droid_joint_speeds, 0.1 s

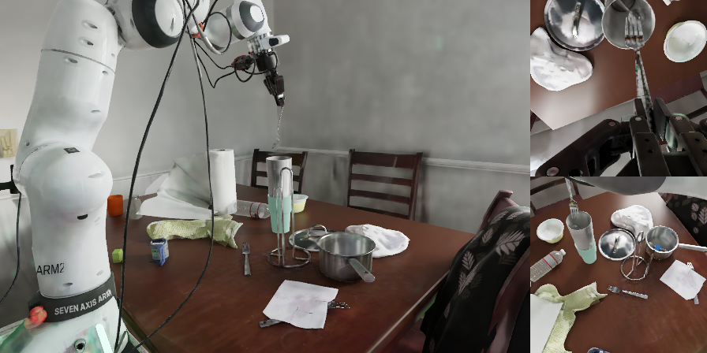R joints 1 17 16 -74 -16 105 47, 704 130 468, 29 -11 -95, 46 89 4, 16. Camera -122 -620 443, 69 70 -21, 71 -71 -4

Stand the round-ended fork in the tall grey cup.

[-0.01, -0.08, 0.00, -0.22, -0.08, 0.20, -0.06, 1.00]
